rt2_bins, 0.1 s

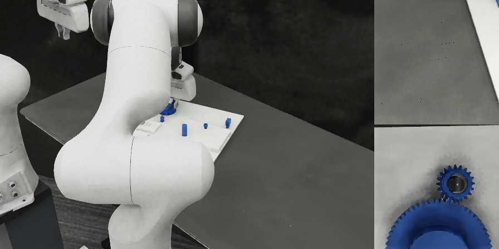R 532 202 45, 0 -1 -100, 27 -96 1, 50. L 325 400 290, -5 1 -100, -2 -100 -1, 0. Camera -382 -705 840, 62 55 -57, 66 -75 0

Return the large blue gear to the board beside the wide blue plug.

0 128 128 128 128 128 128 90 128 128 128 128 128 128 255
